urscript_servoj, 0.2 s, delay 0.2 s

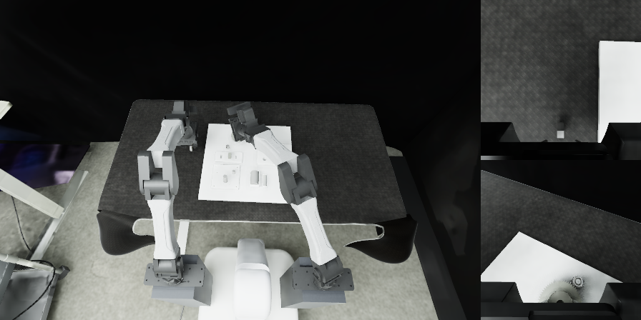R joints 27 145 123 -17 0 1, 574 48 41, 68 36 -64, 45 -89 -2, 30. L joints 1 130 108 -43 0 0, 503 255 42, 42 0 -91, 1 -100 0, 36. Camera -122 18 969, 52 2 -85, 3 -100 -1
servoj([0.4714, 2.5394, 2.1501, -0.3044, -0.0075, 0.0202]) # right
rq_move(150) # right
servoj([0.0116, 2.2776, 1.8919, -0.7537, -0.0019, -0.0007]) # left
rq_move(130) # left

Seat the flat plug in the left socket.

servoj([0.4704, 2.5447, 2.1388, -0.2835, -0.0198, 0.0197]) # right
rq_move(187) # right
servoj([0.0132, 2.3276, 1.9111, -0.7135, 0.0032, 0.0084]) # left
rq_move(132) # left
